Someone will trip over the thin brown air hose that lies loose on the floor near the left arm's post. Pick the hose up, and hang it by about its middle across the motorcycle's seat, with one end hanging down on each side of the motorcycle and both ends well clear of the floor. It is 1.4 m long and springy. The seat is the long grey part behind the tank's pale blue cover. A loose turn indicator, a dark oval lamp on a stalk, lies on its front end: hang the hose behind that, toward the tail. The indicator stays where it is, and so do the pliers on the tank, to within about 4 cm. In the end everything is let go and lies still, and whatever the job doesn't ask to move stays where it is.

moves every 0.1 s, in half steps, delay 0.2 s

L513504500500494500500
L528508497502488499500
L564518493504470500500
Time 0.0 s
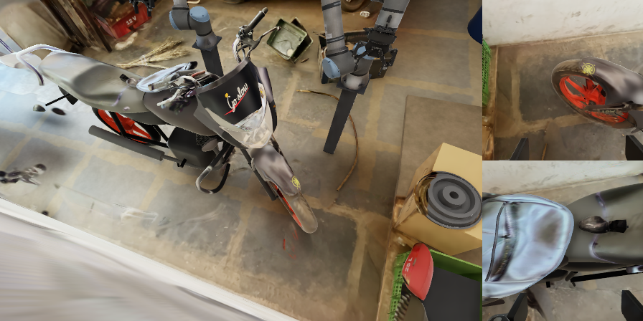C561 R342697581477587457412501548087 L598701445476588460412498547088

L595526491506456499500
L637538489509438500500
L669546486511422499500
L692552487511412499500
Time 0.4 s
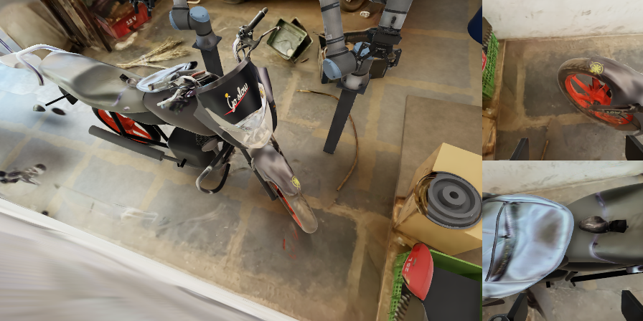C561 R342697581477587457412501548087 L605703444481589459407497537088

L705556487512406498500
L713558492512402498500
L715562495513400500500
L714564507513400500500
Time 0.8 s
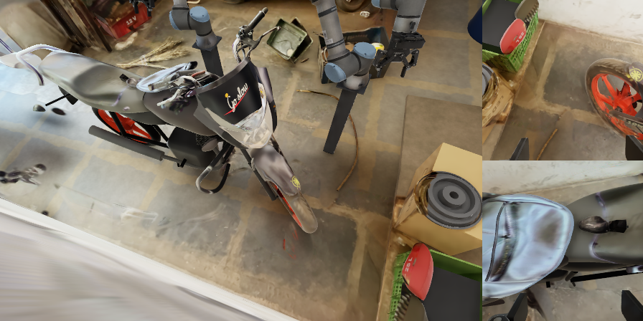C561 R342697581477587457412501548087 L626709442495591459400497504088

L713564519513400502500
L708568539511400503500
L704570557511400503500
L697572577510400506500
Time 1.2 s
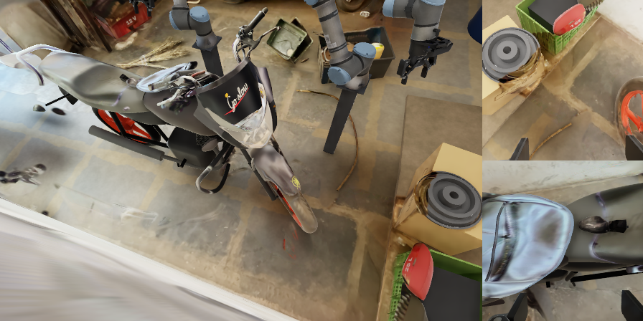C561 R342697581477587457412501548087 L652716442511593466407498463088

L690572594508400507500
L682574610506402508500
L677574621506404508500
L671574631505406509500
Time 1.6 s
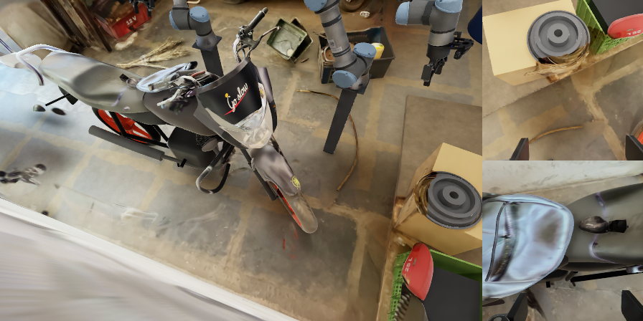C561 R342697581477587457412501548087 L676725450521595476430498428088

L665576637506406511500
L656578646504406512500
L647580651504404512500
L634584660503404510500
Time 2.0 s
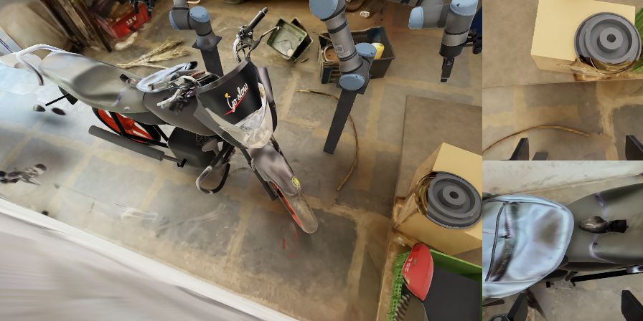C561 R342697581477587457412501548087 L697733465525596488463498407088

L623586668503402510500
L605590678500402509500
L588594684500402509500
L569596692497404508500
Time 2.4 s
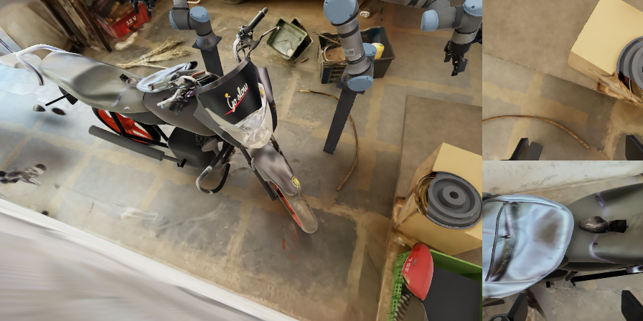C561 R342697581477587457412501548087 L714743484523597499503498400088

L555598695497406508500
L542598699497406506500
L533600700497406506500
L527600701495408507500
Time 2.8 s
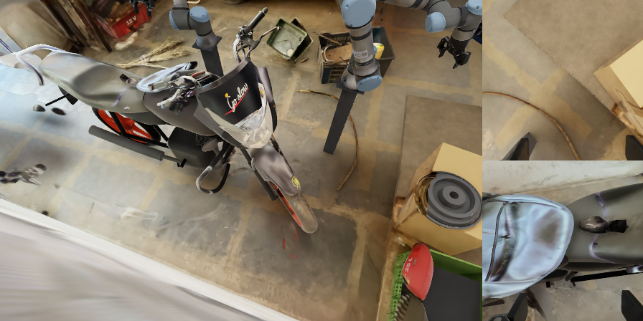C561 R342697581477587457412501548087 L723755506518598507542499409088

L524600700495408507500
L519592687495414507500
L516584672497422506500
L512568638497438504500
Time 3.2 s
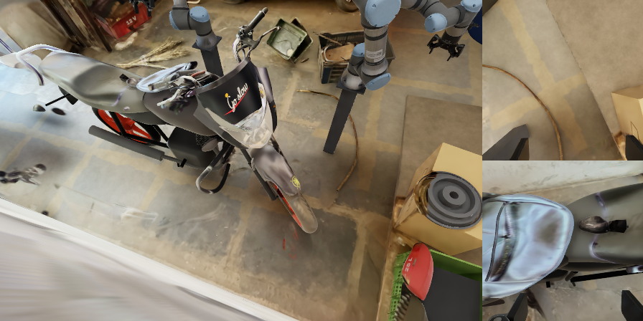C561 R342697581477587457412501548087 L727766530512599511573499432088

L510554608497450504500
L506536571499468503500
L503522544498480501500
L501512524500490500500
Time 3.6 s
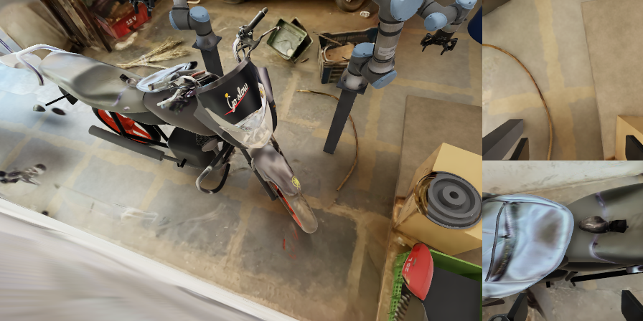C561 R342697581477587457412501548087 L729775547507599512589500455088

L502504512
L501502506
hold
hold
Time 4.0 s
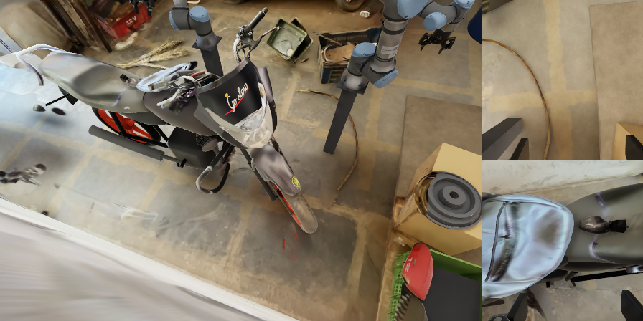C561 R342697581477587457412501548087 L730777551506599512592500460088

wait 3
L499516498
L497534499498498501500
L496576500
L492614502496494502500
L491656505496492502500
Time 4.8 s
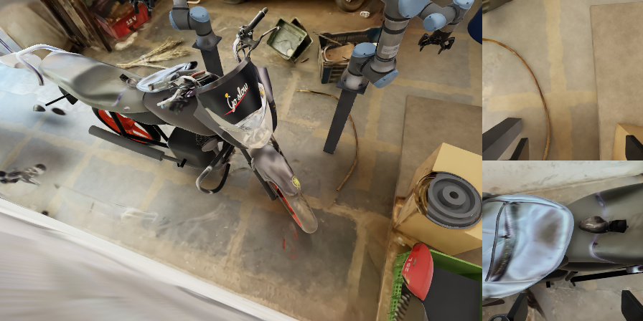C561 R342697581477587457412501548087 L729780552505599512592500461088

L487688505495490503500
L485708506494490501500
L482720505494490501500
L482726505494490501500
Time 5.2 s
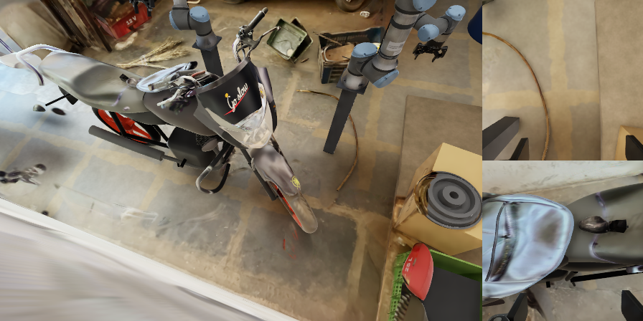C561 R342697581477587457412501548087 L729796552504599511593500463088

L481728503494490501500
L481730503495490503500
L480730504495490503500
L478730505495490503500
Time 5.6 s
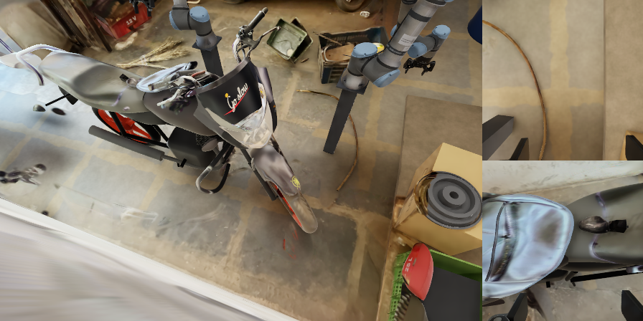C561 R342697581477587457412501548087 L727823553503600509595500467088

L478730505494490501500
L476732506494490501500
L473732505494490501500
L469732505494490501500
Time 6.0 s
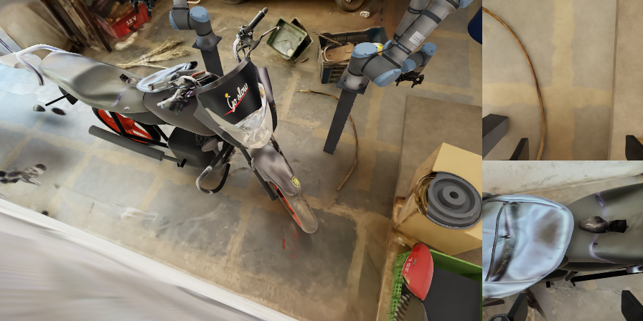C561 R342697581477587457412501548087 L725850554502600507596500471088

L467732506496490500500
L461730507496490500500
L459730508496490500500
L453728509496490500500
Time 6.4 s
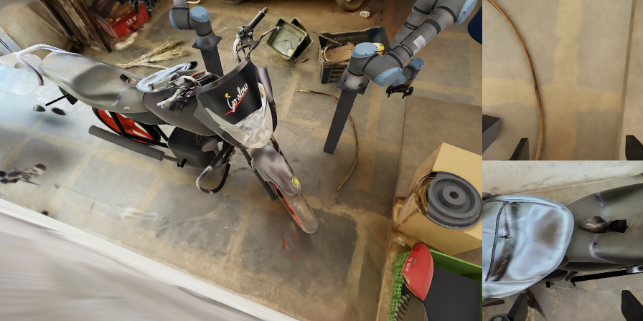C561 R342697581477587457412501548087 L722878555501600504597500476088

L448728509496490500500
L444726509496490502500
L442726510498490501500
L439724509498490501500
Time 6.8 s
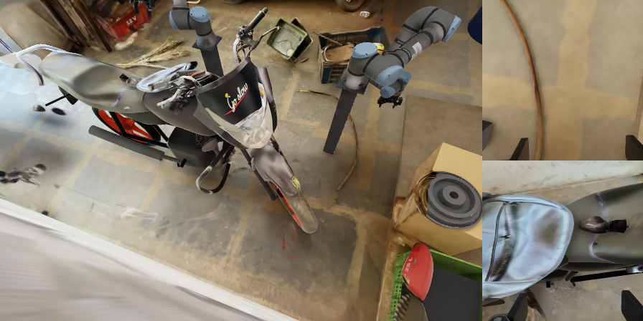C561 R342697581477587457412501548087 L716909557501600502598500480088

L438724510497490499500
L436724511497492499500
L434722512497492499500
L434722512497492499500
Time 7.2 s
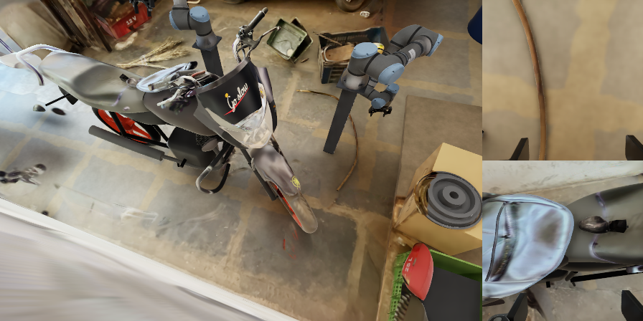C561 R342697581477587457412501548087 L709932558500600502599500484088

L431722511498490501500
L436710511498490501500
L439698509498492501500
L447672507498492501500
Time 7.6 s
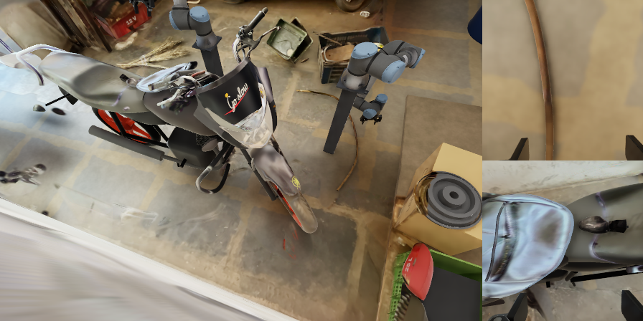C561 R342697581477587457412501548087 L701959560500600501599500488088

L455648508497494499500
L464614505
L475586504
L483556502
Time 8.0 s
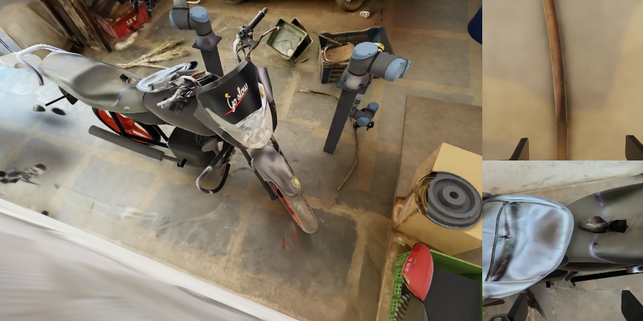C561 R342697581477587457412501548087 L695981561500600500600500491088

L492534502
L496518502
L498510501
L500504500
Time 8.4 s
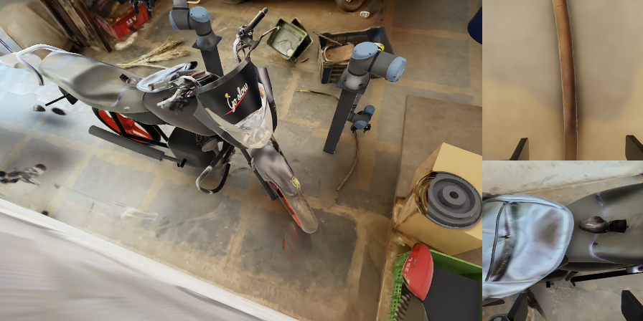C561 R342697581477587457412501548087 L692989561500600500600500492088

hold
hold
hold
hold
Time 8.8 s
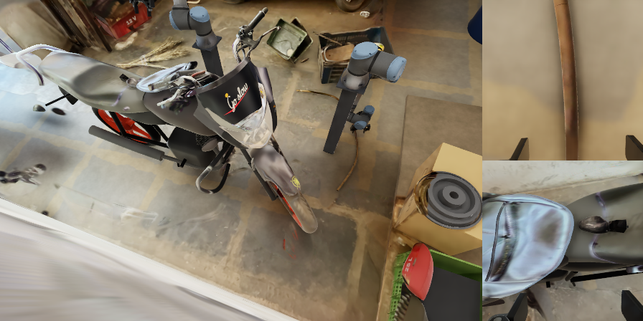C561 R342697581477587457412501548087 L692990562500600500600500492088

L500508500
L498516501500498500500
L496536500500496500500
L494552501500494500500
L494558501500494500500
L496560500
L496550500
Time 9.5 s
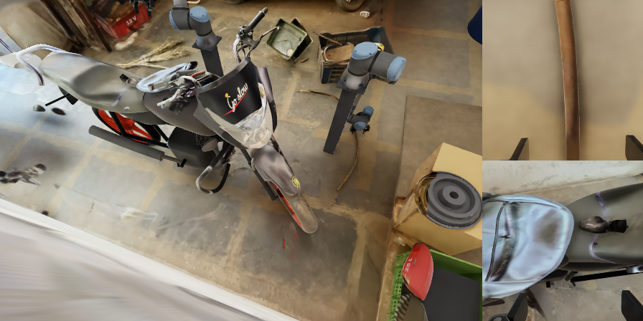C561 R342697581477587457412501548087 L692993562500600499600500493088

L497540499
L497526499
L500516500
L500508500
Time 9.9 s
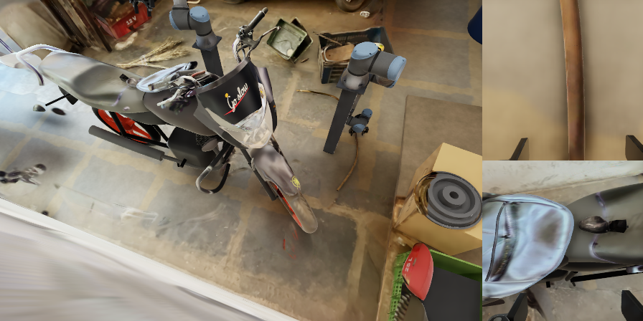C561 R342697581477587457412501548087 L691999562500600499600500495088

hold
hold
hold
hold
